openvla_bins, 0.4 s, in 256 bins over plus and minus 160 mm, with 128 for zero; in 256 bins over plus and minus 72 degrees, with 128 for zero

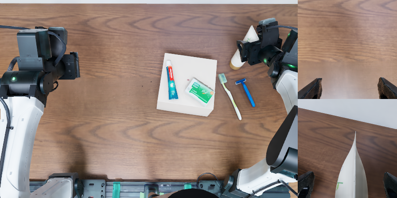R 338 -196 839, -27 -59 76, 95 -29 11, 75. L -237 -111 717, 1 -35 94, 100 1 -1, 61. Camera 895, 0 -33 -94

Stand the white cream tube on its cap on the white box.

128 128 128 128 128 128 89 128 128 128 128 128 128 162
